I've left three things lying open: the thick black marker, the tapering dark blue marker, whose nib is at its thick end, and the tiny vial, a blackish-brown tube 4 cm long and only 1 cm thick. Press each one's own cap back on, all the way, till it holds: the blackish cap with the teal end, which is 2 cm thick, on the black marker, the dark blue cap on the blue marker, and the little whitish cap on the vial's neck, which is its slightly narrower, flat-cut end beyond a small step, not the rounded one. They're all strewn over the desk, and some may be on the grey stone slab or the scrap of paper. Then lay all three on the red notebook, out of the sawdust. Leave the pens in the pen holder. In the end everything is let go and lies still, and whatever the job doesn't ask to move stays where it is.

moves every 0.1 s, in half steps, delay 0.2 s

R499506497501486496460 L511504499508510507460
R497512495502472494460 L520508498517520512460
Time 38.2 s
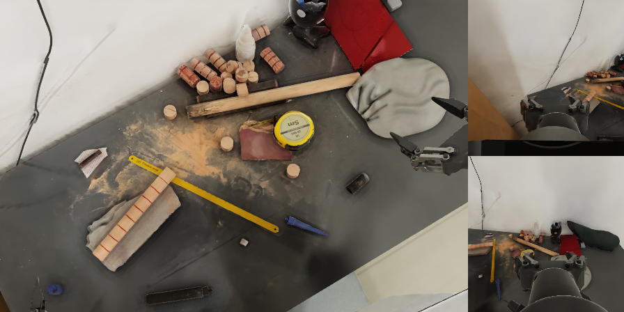C576 R564724326448557564577501563090e639658196 L412723263487556582599503513090e469682127

R501518496501466490460 L527524488517524512460
R502520494501466490474 L530528487519526513475
R500520494501468490486 L534530486517526512486
R502524494501468492494 L534532486515524513495
R499524496501468492500 L540530488512526515500
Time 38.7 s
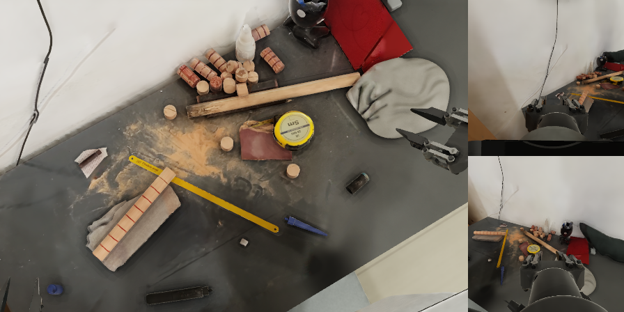C576 R563728323436559548558496582037e645655205 L420724262501539592598516492036e472679125

R501526496501468490500 L544532487512526515500e485492495
R498524493501466490500 L544534487510528516500e478494497
R498524493501466490500 L544536487505528516500
R498526493501468492500 L546534490503528518500
R496526492501466492500 L547532490500530519500
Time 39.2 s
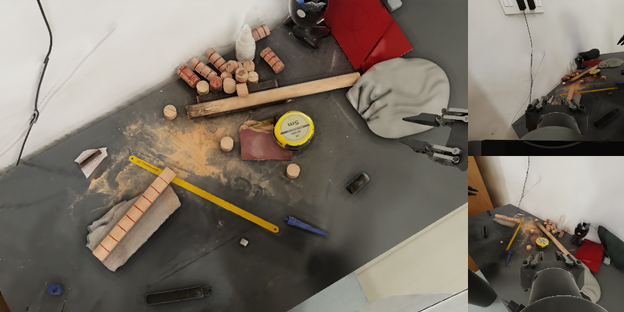C576 R562733321429564529532492595036e651652220 L431731260519531593590533471035e470678124

R496528492501466490500 L547532490496530520500
R494528494501466490500 L547532492494528519500
R492530491501466492500 L549530493491526520500
R494530492501466490500 L548528495489526522500
R495530490501466490500 L547524497487526521500
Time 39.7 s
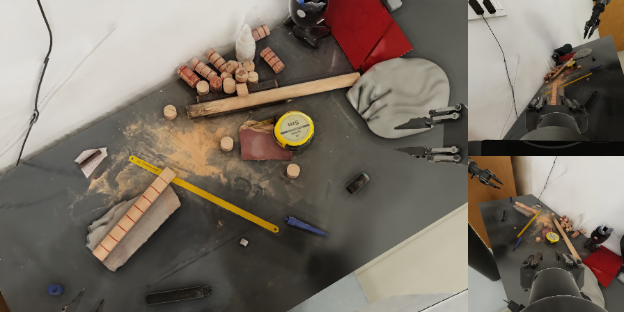C576 R561740319428569509503490599036e655649237 L443740257536540584572545448035e464678125

R493530489501466490500 L546524496485526520500
R495532490501466490500 L545524498485524520500
R493532489501464490500 L545524498484524522500
R495534490499466489500 L545526498482524522500
R495534490499466489500 L544526500482524522500
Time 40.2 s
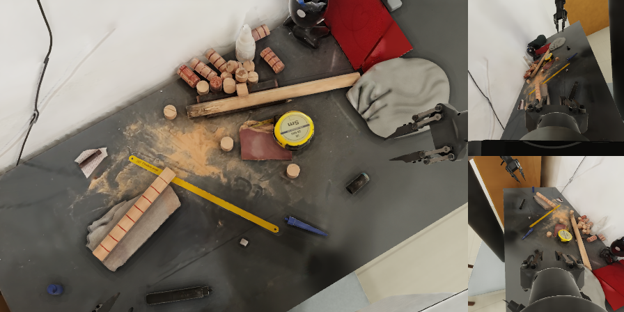C576 R560747316434574490473489596036e654646256 L454748255542559568550548427035e458679126

R493536489501466490500 L542526501482522522500
R494540487501466490500 L542524501483520520500
R494542487501468490500 L541526503483520520500
R496540486499470489500 L537526504486520518500
R498530487499478491500 L528518505490514511500
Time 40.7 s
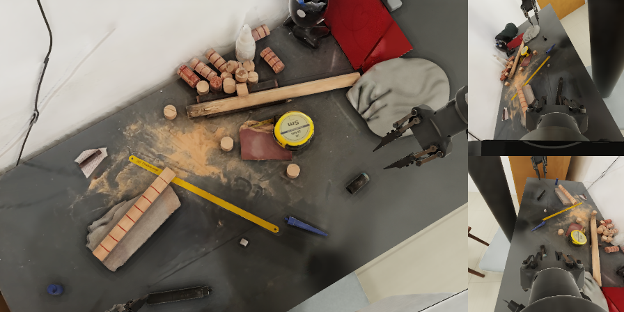C576 R558756313445579474447491585036e649640277 L463757254539578548526540412035e450683131

R497526491500486494500 L520516504494508506500
R497524491499492496500 L514518502497506503500
R499522489499494497500 L512518502
R499518491 L506516500497502503500
R501516492499496497500 L506514502
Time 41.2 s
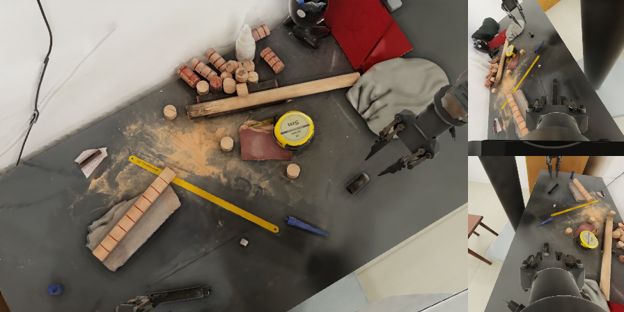C576 R556762312452581468438494578036e643637290 L468762254538583540517537409035e445688136

R500514494 L508512503
R499514496501496498500 L506512502499502502500e492502506
R500514494 L506512502e489504507
R500512494498496499500 L504510501
R502508494 L503506499
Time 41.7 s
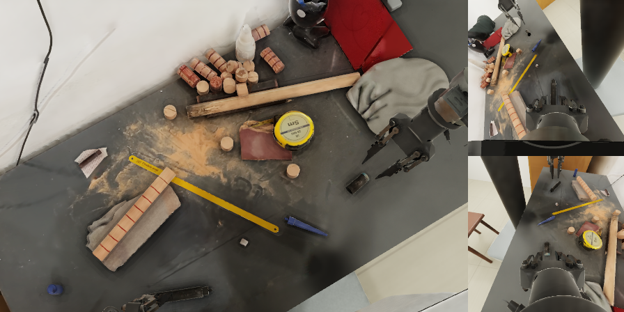C576 R556765311453582467436494577036e641636293 L469764255537584539515536408035e444690137

R503504497
hold
hold
R496514492 L503514505
R491526489 L505524510
R489532484 L506528513498500499500
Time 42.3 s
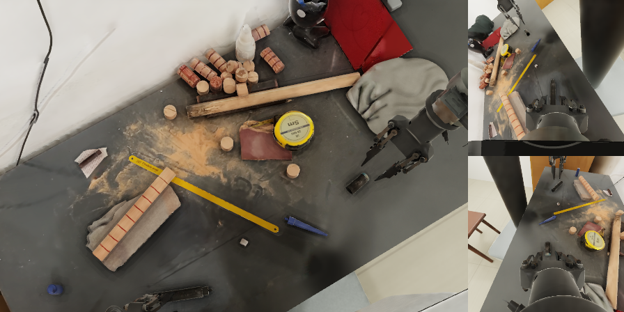C576 R555766311453582466435494576036e639637296 L470766255536584539514536408035e444691138

R490528484 L507524511
R494522485 L506520508
R495518490 L506518506
R496516492 L504514506
R496514494 L504512506
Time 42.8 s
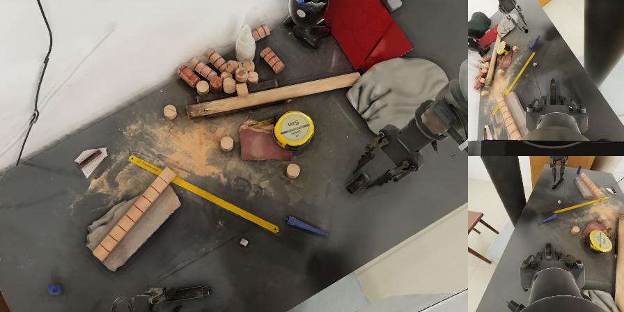C576 R553772308453581466435495576036e635637301 L471771258537585538514536408035e445694141

R497510495 L503508505
R499508497501500498490 L503508503500500500489
R499508497501500498490 L503510503500500500489
R497506497500500500493 L503508503500500500493
R499504497500500500492 L500506500500500500493
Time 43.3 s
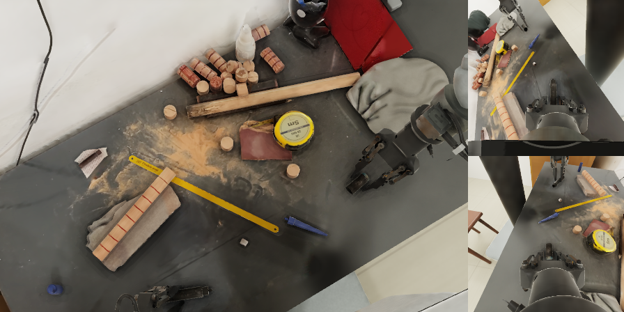C576 R552774307454582466435495576028e633638302 L472774259537585538515535408026e445696142

R501504498500500500494 L500506500500500500495
R503504499500500500476 L500504500500500500477
R502502501501500498479 L500504500500500500479
R502502501501500498482 L500502500500500500482
R502502501501500498483 L501502498498500499482
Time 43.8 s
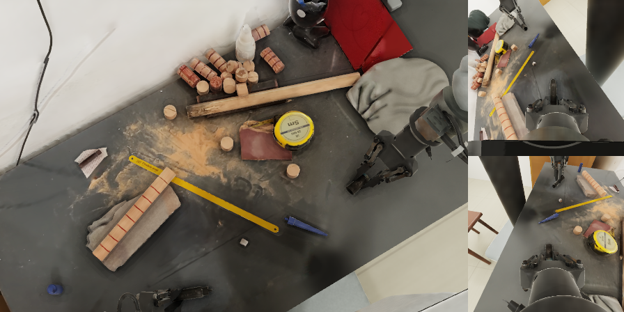C576 R552775306453582466435495576019e633638303 L472775259537585539515536408018e446696142

R502502501500500500483 L501502498498500499482
hold
hold
hold
hold
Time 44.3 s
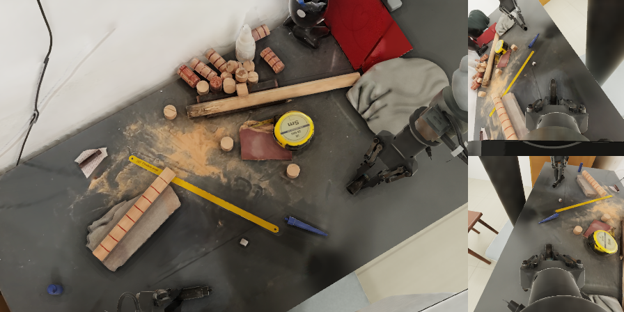C576 R552775306453582466435495576019e635638301 L472775259537585538515536408018e446697143

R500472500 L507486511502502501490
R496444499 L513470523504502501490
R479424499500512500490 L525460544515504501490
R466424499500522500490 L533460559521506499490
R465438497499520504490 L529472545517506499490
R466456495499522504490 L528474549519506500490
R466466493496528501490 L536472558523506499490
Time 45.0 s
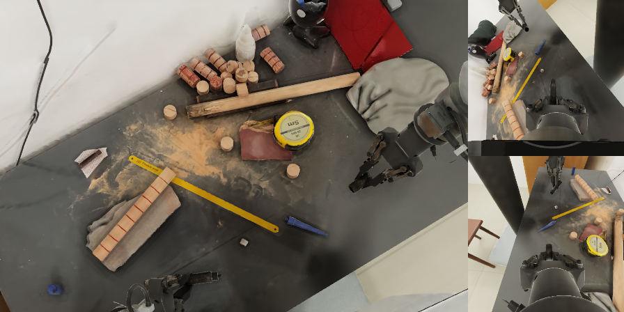C576 R549762305453583469443498582019e642637291 L477769267538581545512544411018e447700146

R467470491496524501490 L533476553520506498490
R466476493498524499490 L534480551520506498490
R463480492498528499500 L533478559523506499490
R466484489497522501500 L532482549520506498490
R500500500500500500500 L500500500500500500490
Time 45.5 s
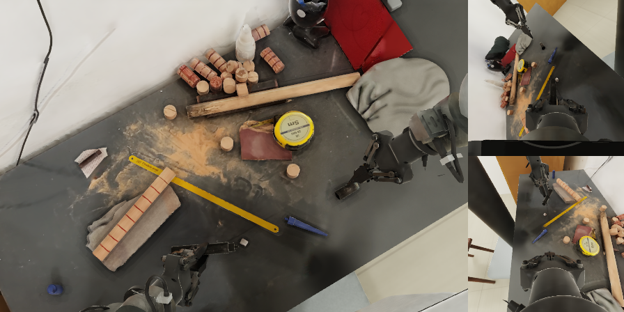C576 R542757303449583479465503594000e646638284 L486763281541571557508559420018e449703149

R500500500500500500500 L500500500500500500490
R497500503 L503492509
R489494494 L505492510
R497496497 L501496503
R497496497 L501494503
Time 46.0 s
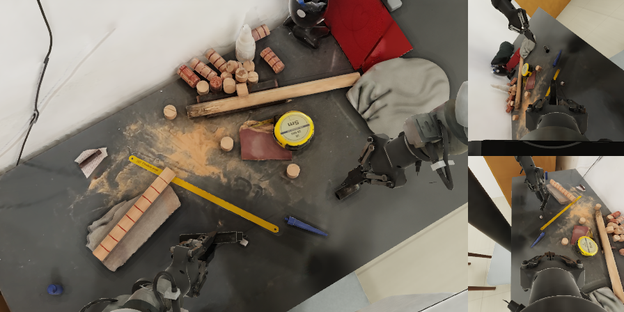C576 R541757303449584480468503595000e647639283 L488763283542569558508561421018e450705151

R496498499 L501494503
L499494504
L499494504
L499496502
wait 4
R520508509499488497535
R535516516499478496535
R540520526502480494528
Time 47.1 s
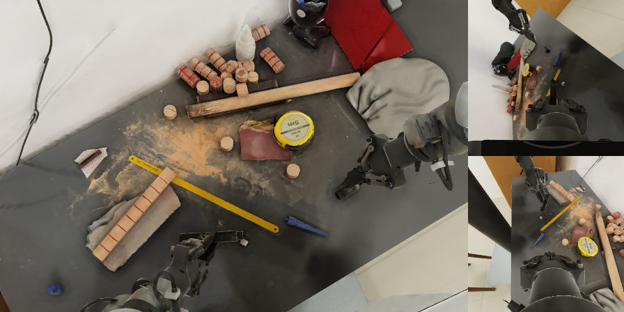C576 R542756302449583477465504594007e646638284 L488763283542569559508562422018e450705151

R527520520501486496510
R518522514499490497500
R517522506498492499500
R516520503498494499500
R514518502499494497500
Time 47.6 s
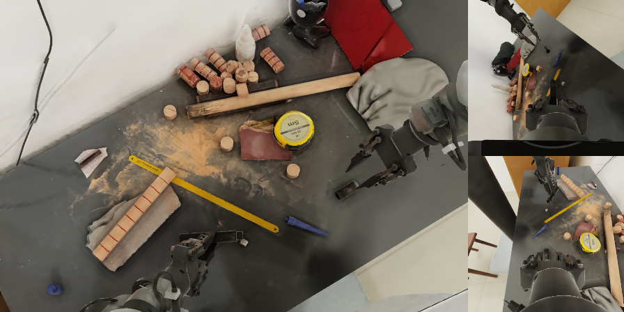C576 R547761306453584471453504588035e643637290 L488763283542569559508562422018e450705151

R511516504
R509514503498496499500
R512514502498496499500
R511512504499496497500
R508508501
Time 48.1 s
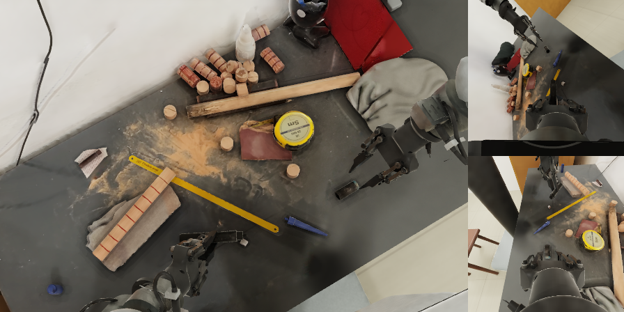C576 R549764307454583469450505586035e640636294 L488763283542569559508562422018e450705151

R504504499
R505502497
R504502499
R504502499
hold
hold
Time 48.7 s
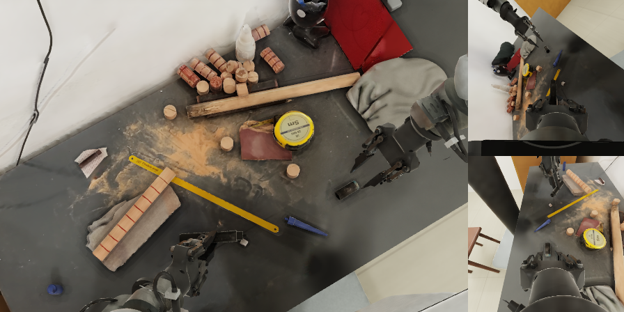C576 R550765307455584468449506586035e639636296 L488763283542569559508562422018e450705151

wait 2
R496514494
R490528491
R493522489
R493518489
R491518495
R492520491
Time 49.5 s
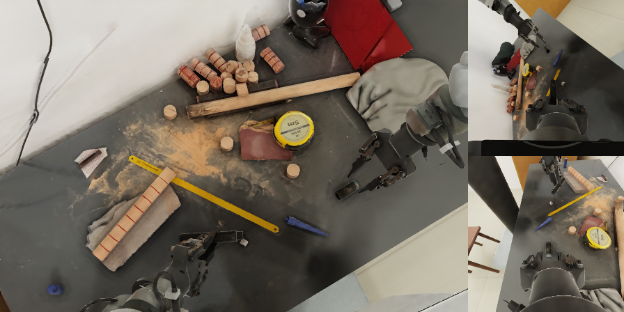C576 R549769306456584468449506586035e636637299 L488763283542569559508562422018e450705151

R494514494
R494510494
R493510496
R493512496
R492508497
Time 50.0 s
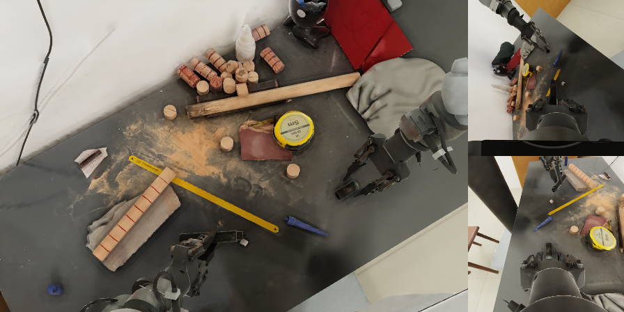C576 R548773304456584468449506586035e634637302 L488763283542569559508562422018e450705151

R494508498502500501490
R494508500502502501490
R497506497500500500488
R497502497500500500493
R499502497500500500476
